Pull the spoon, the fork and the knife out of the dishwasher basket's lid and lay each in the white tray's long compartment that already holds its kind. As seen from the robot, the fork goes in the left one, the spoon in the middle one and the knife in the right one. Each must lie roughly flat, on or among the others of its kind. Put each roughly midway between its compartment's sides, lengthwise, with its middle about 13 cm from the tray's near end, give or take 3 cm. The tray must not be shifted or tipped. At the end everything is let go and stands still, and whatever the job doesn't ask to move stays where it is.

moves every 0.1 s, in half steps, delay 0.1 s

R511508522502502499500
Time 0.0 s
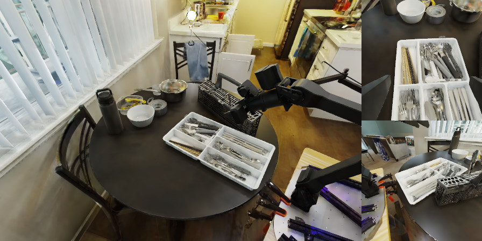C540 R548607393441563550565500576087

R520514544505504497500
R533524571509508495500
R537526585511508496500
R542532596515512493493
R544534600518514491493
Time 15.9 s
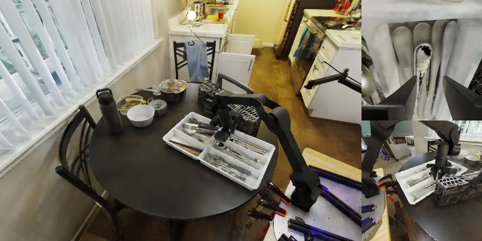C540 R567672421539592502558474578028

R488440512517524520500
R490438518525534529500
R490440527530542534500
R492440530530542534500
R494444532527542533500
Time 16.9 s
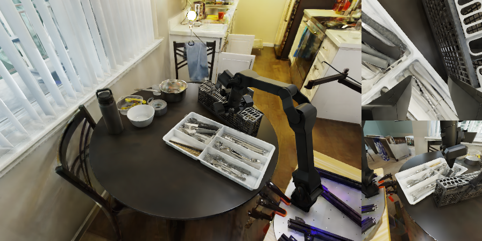C540 R563644435502595532598492518039

R500460539530542534509
R499462540530542534505
R500466542530542534509
R500468539530542534505
R502476538530542534509
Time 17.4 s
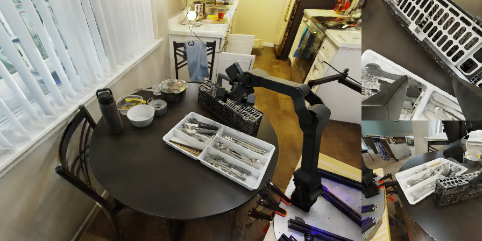C540 R563634446492582556596521483052

R502482538528542535505
R501488537527540533509
R502494534526538531505
R501504525523532526500
R502508520521526523500
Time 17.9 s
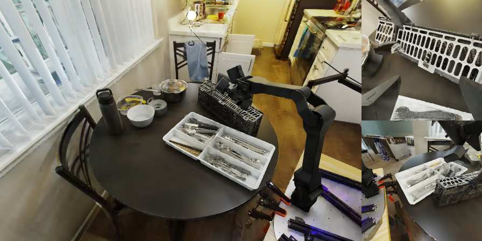C540 R564631455496564576576552461065

R502508511510514513500
R499502503503506505500
hold
hold
hold
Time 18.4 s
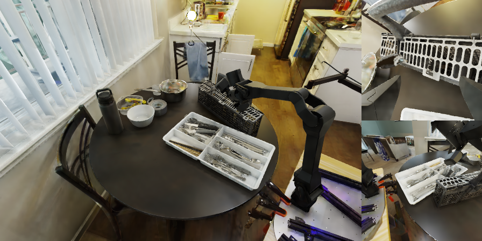C540 R564632457499559581568560458065

R497504499
hold
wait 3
R501514518499504505482
R498526536497508511482
R498534548497508511476
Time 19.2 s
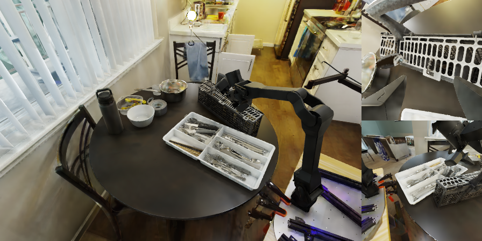C540 R564634459499559581566561456045

R498534550500504507490
R499528540499502503481
R500520531
R499508514500500500474
R498504504500500500487
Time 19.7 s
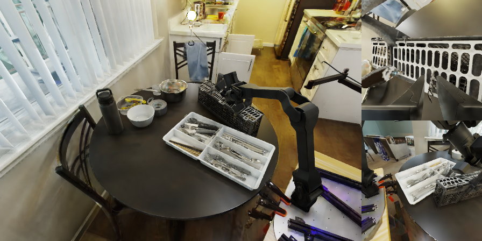C540 R564641468499560580561563453010

R498500501500500500493
hold
hold
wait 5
R500488496
R499476491
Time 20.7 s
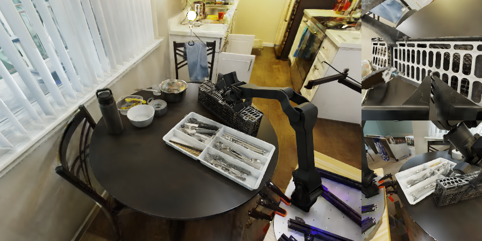C540 R564641469499560580561563453000

R498460485
R499448482
R499446479
R500446481
R500468488
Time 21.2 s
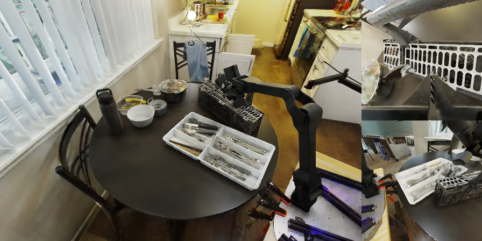C540 R563630465499560580562563453001

R501486497
hold
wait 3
R499480491501500502500
R499458487
R499444482
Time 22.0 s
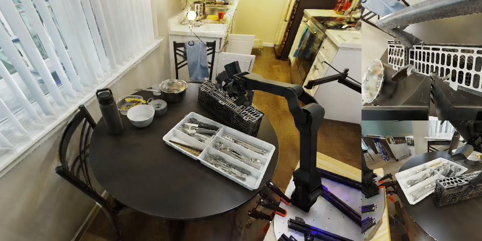C540 R563625463499560580561564453001

R500442481
R500446481
R499448482
R499446482
R499444479502496499500
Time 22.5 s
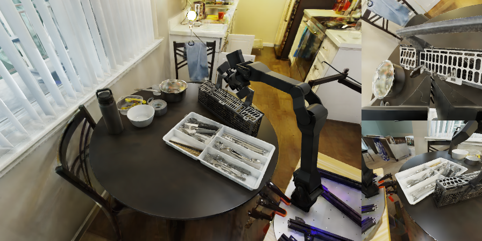C540 R562612459499560580561564453001

R500466488
R500486496
hold
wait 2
R480492482492496495500
R459486464483490491500
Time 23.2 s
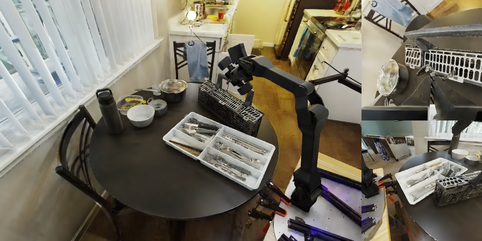C540 R561606457498560580562564455001

R456486426476486487500
R466494401472484484500
R478504385472484484500
R484512381472484484500
R491522380472484484500
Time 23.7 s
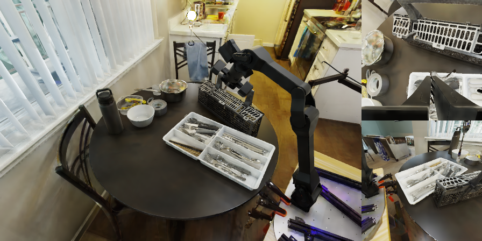C540 R553604435497576565575545452001

R495524379472484484500
R496532381472484484500
R496536381472482484500
R498548384473480486500
R497556387474476488500
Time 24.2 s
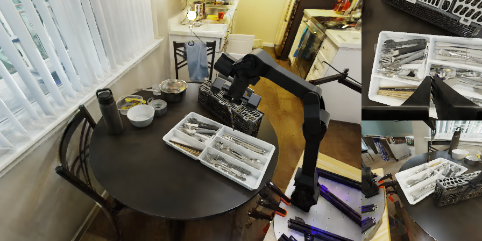C540 R552611405500589545587522456001

R495570395470476485500
R492580402466476483500
R491594424462478479500
R491604438458478474500
R490600464463484473500
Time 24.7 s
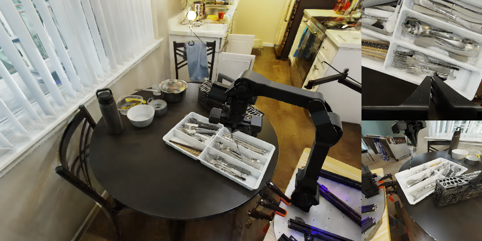C540 R551630382507598519595498470001

R490590480468486475500
R496566493482494485500
R501550495494498494500
R496532500500488496500
R488524507499474494500
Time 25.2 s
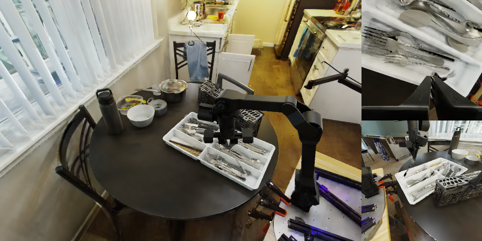C540 R550648378520598502596481480001

R482522513498468492500
R480528514497468490500
R480536517494472487500
R475542517492474484500
R480540514495478484500
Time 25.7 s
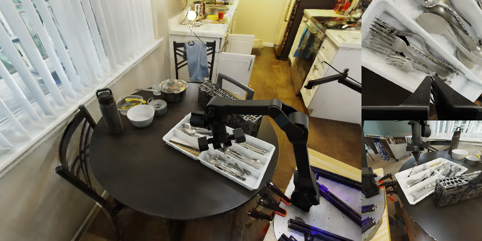C540 R545656381527596504596473505001

R484536512497480488500
R487542513494482487500
R487548513492482484500
R490552511494482483500
R491550508495482484499
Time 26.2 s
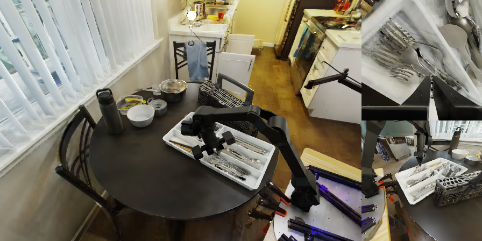C540 R541667384538592505590462523001

R493532504498490492499
R498510501
hold
hold
hold
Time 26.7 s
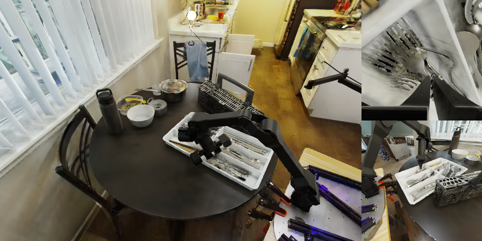C540 R541672384543590506585457529001

hold
R501502502500500500523
R500502500500500500523
R500500500499500498519
hold
hold
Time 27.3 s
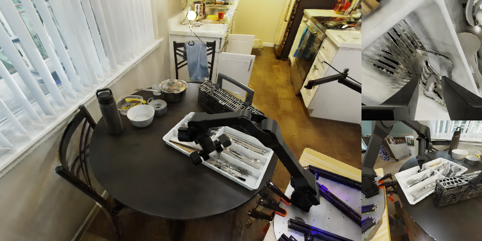C540 R541672384543590506586457529024

hold
hold
hold
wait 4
R496478509507498503500
R492456519514496503500
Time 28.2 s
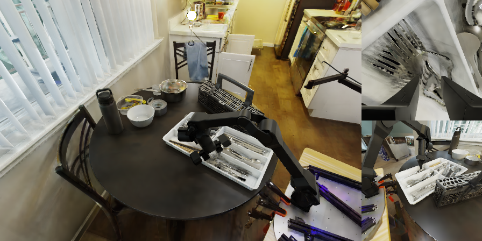C540 R541672384543590506586457529023

R496438547528492509500
R504434572540488513500
R511440592537486522500
R511446600524486532500
R515452606522482533508
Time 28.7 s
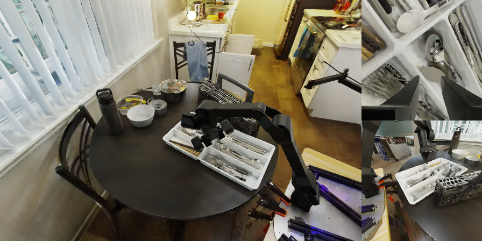C540 R541658400530590532588461527023

R516456607529480532508
R515460606537478527512
R517460606542476524506
R518464608549480519512
R519466605553482517506
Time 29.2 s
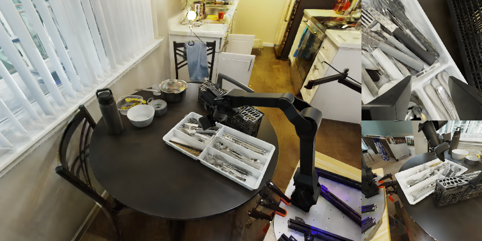C540 R544647427499581559591476535041

R519470605554488512512
R519470605555492509506
R519472605558496507512
R518476604558500507506
R517482595554504507512
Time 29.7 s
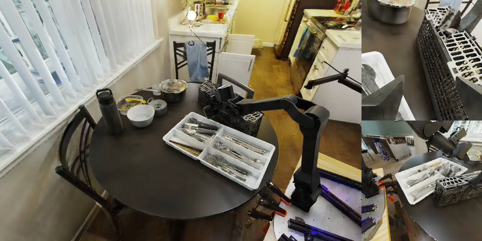C540 R548640454485544589590470531059

R514486585549506508506
R508496563542504507505
R505498546536502509500
R499500522519502505500
R499500505505500501500
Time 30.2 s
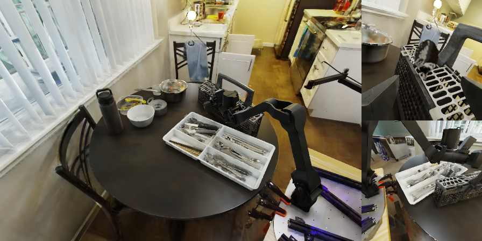C540 R551639471486508599593468516068

hold
hold
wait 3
R495500522507500503495
R492500545514500503495
R490496557513500502493
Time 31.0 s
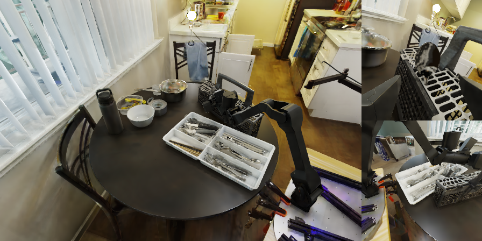C540 R550639474486504599594468515063

R490496557507500500500
R493498546503500501495
R493498535
R496500516500500500460
R499500505500500500460
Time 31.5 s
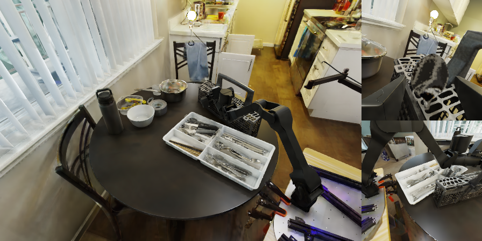C540 R548639485486500599594468513048

R500502500500500500460
R500502500500500500466
R500502500500500500466
R500500500500500500466
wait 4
R500490504
R498478508
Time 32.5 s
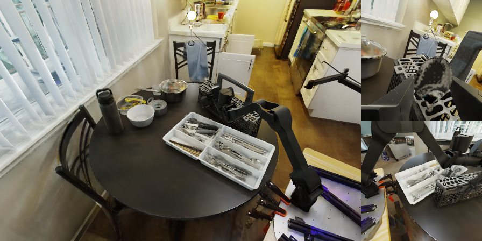C540 R548639486486500599594468513035

R493458509
R490446506
R486440504498498501490
R484442500498494501490
R490464499
